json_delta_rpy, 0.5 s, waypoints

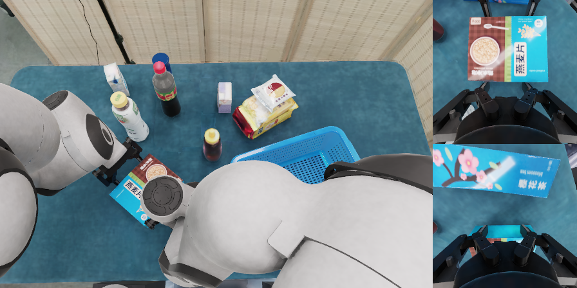R 273 131 39, 11 14 -98, -79 61 0, 78. L 375 255 31, -16 -23 -96, -80 60 -1, 78. Camera 130 -14 851, 38 1 -92, 2 -100 0

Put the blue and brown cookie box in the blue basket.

{"right": {"position": {"x": 14.7, "y": 6.7, "z": 45.7}, "rotation": {"roll": 2.8, "pitch": -1.8, "yaw": 2.8}}, "left": {"position": {"x": -26.5, "y": -33.8, "z": 56.1}, "rotation": {"roll": -3.6, "pitch": 3.1, "yaw": 2.7}}}
